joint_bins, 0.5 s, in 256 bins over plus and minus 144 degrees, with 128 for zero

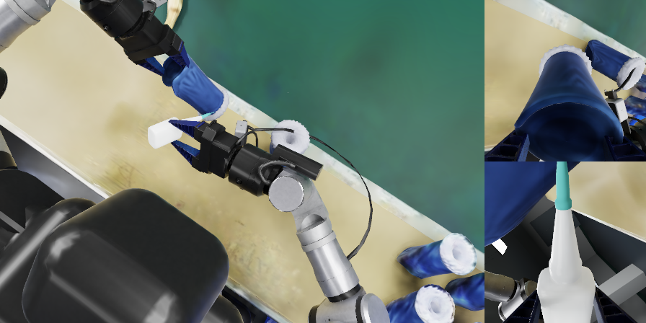R joints -43 -31 47 -102 -110 38 -34, 283 173 217, -3 98 -19, -52 -17 -84, 48. L joints -46 77 -21 -92 113 85 40, 391 232 244, 10 -56 -83, 40 -74 54, 61. Camera 149 -102 1029, 19 14 -97, 56 -83 -1

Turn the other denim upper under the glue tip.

128 128 129 127 129 126 129 9 128 131 126 127 131 125 100 47
